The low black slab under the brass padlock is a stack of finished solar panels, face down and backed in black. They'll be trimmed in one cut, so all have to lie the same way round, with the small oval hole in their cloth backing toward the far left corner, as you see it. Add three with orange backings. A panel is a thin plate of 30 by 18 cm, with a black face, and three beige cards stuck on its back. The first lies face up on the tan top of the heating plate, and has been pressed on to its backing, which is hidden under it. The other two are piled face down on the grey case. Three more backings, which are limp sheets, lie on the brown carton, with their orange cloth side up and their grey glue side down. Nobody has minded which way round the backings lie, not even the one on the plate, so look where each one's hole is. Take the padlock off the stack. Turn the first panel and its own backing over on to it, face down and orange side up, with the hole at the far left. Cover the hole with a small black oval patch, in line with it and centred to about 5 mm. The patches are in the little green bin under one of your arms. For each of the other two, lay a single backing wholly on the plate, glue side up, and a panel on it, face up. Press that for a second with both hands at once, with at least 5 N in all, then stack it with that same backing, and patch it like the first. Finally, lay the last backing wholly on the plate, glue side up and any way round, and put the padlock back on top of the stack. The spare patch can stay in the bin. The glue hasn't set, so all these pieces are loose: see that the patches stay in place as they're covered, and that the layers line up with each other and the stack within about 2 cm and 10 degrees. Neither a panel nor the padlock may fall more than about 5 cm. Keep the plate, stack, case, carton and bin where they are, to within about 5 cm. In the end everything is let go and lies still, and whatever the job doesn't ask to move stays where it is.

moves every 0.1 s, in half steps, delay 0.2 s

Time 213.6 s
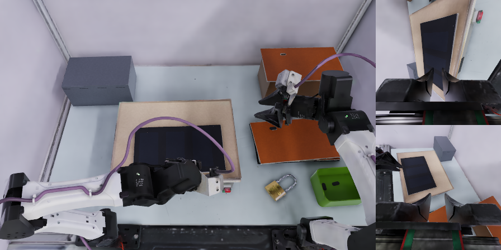C557 R544659363412528538534483592038 L491686338540567563508566425018

R495516474506500489495 L501520537435518507493
R489534451513500478495 L504518531436520505500
R489540445513500474495 L506514511447520501500
R486558438513502468491 L502512511445518501500
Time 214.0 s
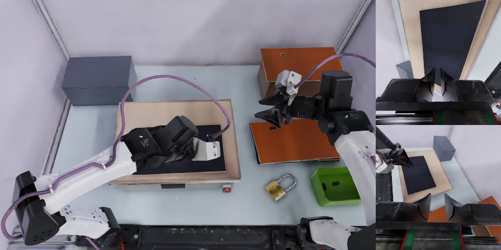C557 R543659361413529539533478592034 L489687351535582546508546412010

R486572446511504464492 L499510514441516498500
R491576462504506468494 L500504508449514498500
R482578466507508465492 L497508514447510498500
R475576473512510462492 L495510505443512499500
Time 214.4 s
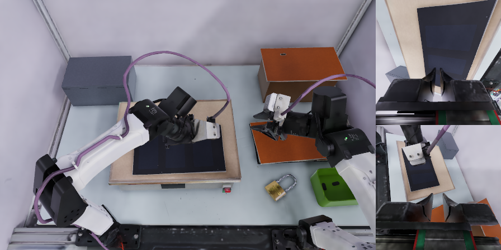C557 R538664349416537538525464590026 L489689360535589528506528404010

R479570482509510467494 L500500500450510496500
R470564488513512466492 L495506503449508498500
R469558504519518467492 L490510490447508500500
R466554505518516471494 L495502487452508496500
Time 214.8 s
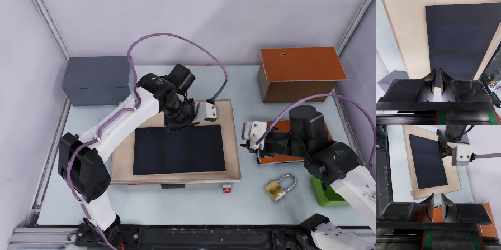C557 R532671343422548539518457588017 L488691367533593513504512401010

R455556511518514471495 L496508481456504497500
R454554525518520471500 L490512467460504498500
R448552524518518473500 L495508464464504499500
R436550522518516473500 L499506465468502496500
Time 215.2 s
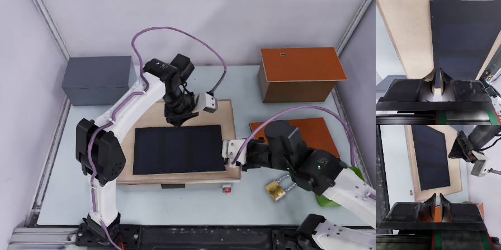C557 R525677340428555543509447584007 L488693371532595501503501400010

R437540528521516478500 L498506469472500496500
R434532534520516480500 L498506467474500497500
R434518534521514486500 L498502467476500495500
R440504533520514494500 L500500469478498496500
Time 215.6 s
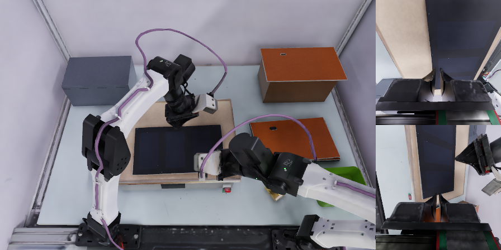C557 R515688339439565546499441581005 L488695371530595495501494400010

R451500529519512498500 L500498471479498494500
R462502525515510499500 L500498471479498494500
R469500522512510500500 L500498471479498494500
R476502520510508500500 L500498469479498494500
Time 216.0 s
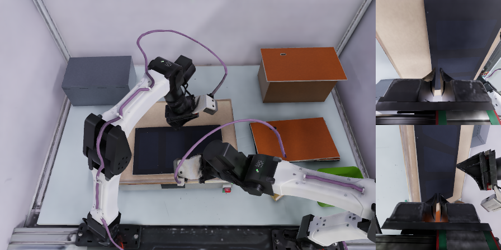C557 R506692342446566552495436576005 L488696370529595494501493400010

R478504516508506502500 L500498469479498494500
R481506514508506502500 L500498469479498494500
R483510513508504502500 L501498474481498494500
R481510513508504502500 L502496478484500497500
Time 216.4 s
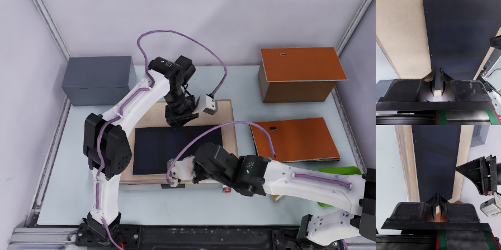C557 R503693343448566554495434575005 L488696369530595491502490401010

R483510513505504503500 L503494484491500496500
R487508512506504501500 L502496490
R492506511504504501500 L499498494
R494504509504504501500
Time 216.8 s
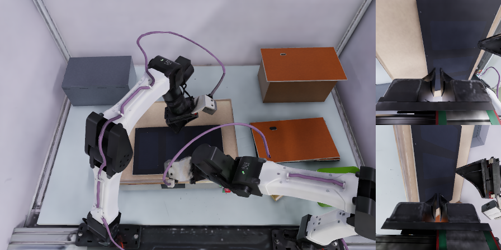C557 R502695343449566555495433574005 L488696367532593485502483401010

R494502507
R494502507
R494502507
R494502507
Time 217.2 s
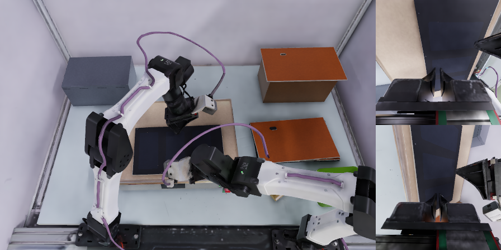C557 R502695344449565556495433574005 L488696367532593484502483402010

R497500505
R497498504
hold
L499496504
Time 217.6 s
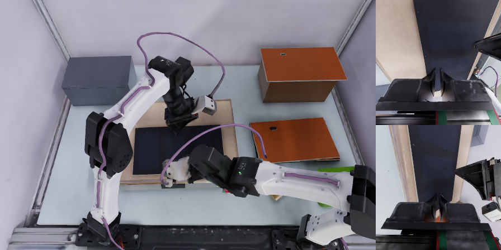C557 R501695344449564557496432573005 L488697366532593483502482402010

L499496504
L499496504
L499496504
L501496504
L502496502
L500496502
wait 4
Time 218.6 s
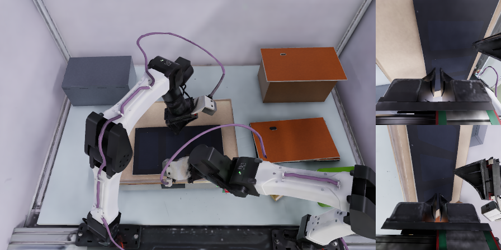C557 R501695345449564558496432573005 L488696366532593484502482402010

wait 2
R500508498 L500508500
R500516498 L502514500
R500524498 L502522500
R502530498 L504524503
R504536499 L504522503
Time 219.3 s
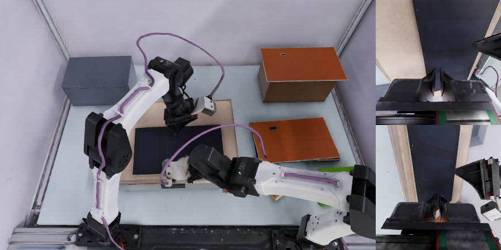C557 R501695345449564558497432573005 L487697366531594484502482402010

R507540497 L505518505
R507536497 L505514505
R507534497 L505518505
R507534497 L505524505
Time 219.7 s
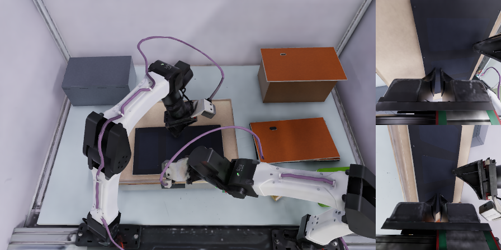C557 R500698345449564558497432573005 L487700366532594484502483402010

R507534497 L505528505
R509530498 L505526505
R509528496 L505526505
R507528495 L505526505
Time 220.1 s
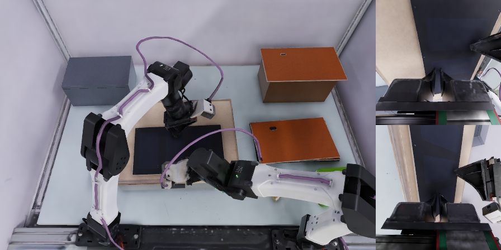C557 R500699345449563558497431572005 L487700366533593486502484401010

R507528495 L505526505
R507528495 L505526505
R507528495 L505526505
R507528495 L505526505
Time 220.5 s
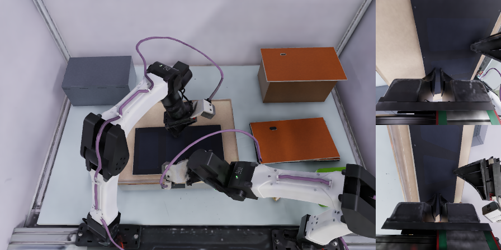C557 R500699345449562559498430571005 L487700366533593486502484401010

R507526495 L505526505
R507528495 L505526505
R507526493 L505526505
R507528493 L505526505
R507528495 L505526505
R507526495 L505526505
R507528495494498499500 L505526505
R507528495494498499500 L505526505
R507526493494498499500 L505526505
R507526495495498497500 L505526505
R507528495495498497500 L505526505
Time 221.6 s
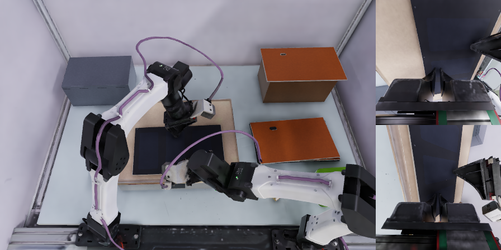C557 R500699345449562560498430571005 L487700366533593486502484401010

R507528495495498497500 L505526505
R507528493495498497500 L505526505
R507528495495498497500 L505526505
R507528495495498497500 L505526505
R503500496495498497500 L502500502
R500474498495498497500 L500474500
R500464498495498497500 L500464500
R502458498 L500458500
R506462491496500499500 L504480503495500505540
R508466481498502502500 L509500508493500507540
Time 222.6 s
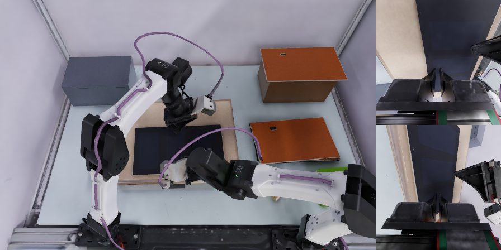C557 R498694345448561559498430571005 L488694368535593490501488401010

R501462455502508511507 L510520512490500508540
R491454435506514522507 L510534510486500509539
R484450419513520529516 L504538503486500507534
R487454422515528536511 L502534498489500506519
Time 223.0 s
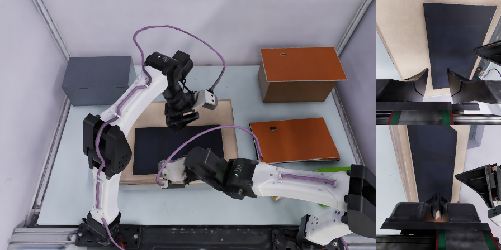C557 R496692340447561559500430572010 L489693370534593490502488401067

R497466444514530531508 L501526496491500504500
R502472447514534533510 L501526494493500505500
R499470447515536536510 L501528494493500505500
R499476453514534533507 L503526496493500503500
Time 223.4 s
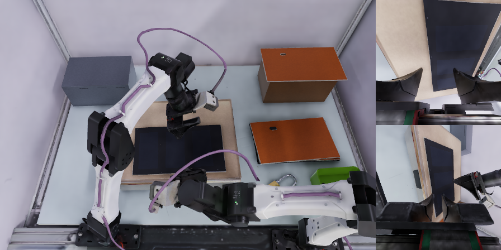C557 R491688325442550565513427568024 L489695370533594487502486401086

R495482446514534531508 L502522498
R496484450514534531508 L504520501
R495478454514534531506 L504520499
R499472473513528527500 L504514499
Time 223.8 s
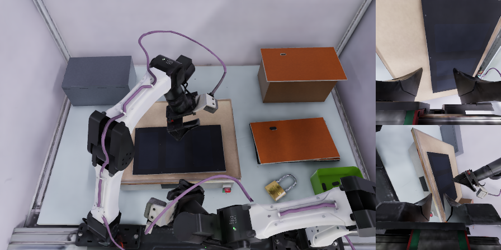C557 R488687314444538573529426561037 L489698369532594486502484401086

R500464482511526527500 L504512499
R501466486509524524500 L504512499
R499470485510522520500 L504510499
R500476482509518518500 L504510499
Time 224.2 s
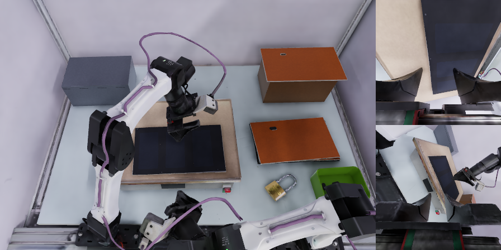C557 R486685308446529579542427555037 L489699370532594486502484401086

R503480484507514514500 L504510499
R506480491507514514500 L505510497
R506480493508514512500 L503510496
R504480491508514512500 L503510496
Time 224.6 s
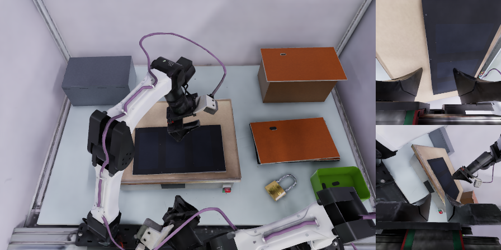C557 R484684304448524582548429552037 L489699370532594486502485401086

R502482488506514509500 L502510498
R505482495507512507500 L502510498
R510484502505510503500 L502508498
R515490507506508499500 L502508498
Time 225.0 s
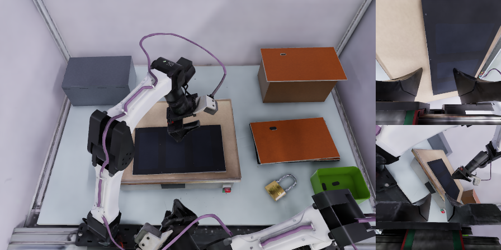C557 R483683301449521583553431550037 L489699370532594486502484401086

R515490507507508497500 L502508498
R514492509507508497500 L502508498
R514492509507506497500 L502508498
R511492506505506497500 L502508498
